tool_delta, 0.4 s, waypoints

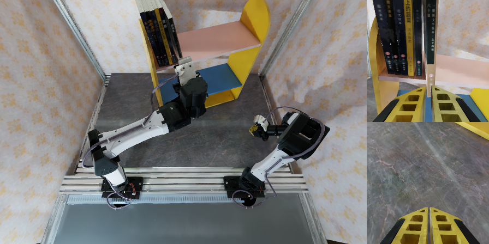R 384 802 389, -66 68 33, 45 1 89, 0. L 1 408 445, -22 -1 97, 95 -22 22, 5. Camera 854, 0 87 48, 100 0 0

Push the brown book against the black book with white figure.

R500500500500500500500 L490502542511501502499
